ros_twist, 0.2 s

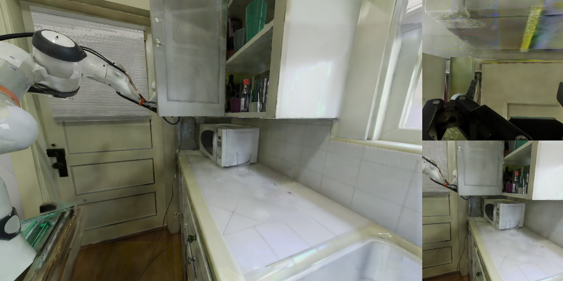R 769 336 390, 85 -33 -41, 36 93 0, 90. Camera 289 -475 353, 54 82 -19, 83 -55 1

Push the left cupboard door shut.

twist: {linear: {x: 0.001, y: -0.001, z: 0.002}, angular: {x: 0.00, y: 0.00, z: 0.00}}
gripper: {position: 0.090}
